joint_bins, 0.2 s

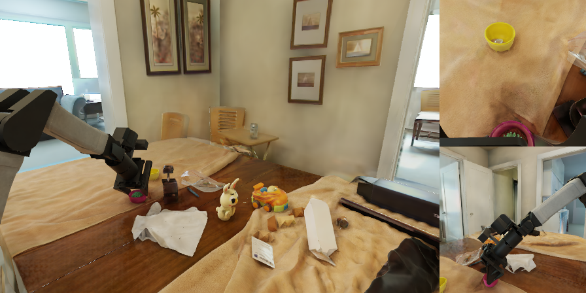R joints 35 119 82 -8 -5 -7, 425 306 36, 53 47 -70, 68 -73 2, 56. Camera 126 -466 437, 63 72 -29, 76 -65 0

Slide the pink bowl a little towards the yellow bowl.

127 128 128 127 127 128 53
